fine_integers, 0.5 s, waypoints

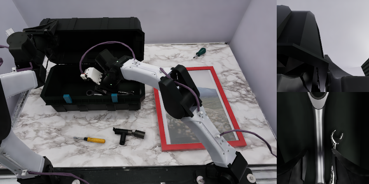R 386 128 26, 14 51 -85, 99 -14 8, 43. L 506 305 318, 99 -2 16, -16 0 99, 17. Camera -115 0 707, 60 -1 -80, -3 -100 -1
38616,12844,2558,-20700,-18299,-6660,4254,50574,30477,31765,11019,10794,12634,1728

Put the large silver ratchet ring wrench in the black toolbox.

37543,11478,9630,-21395,-19788,-8030,4276,50579,30477,31766,11024,10788,12634,1096
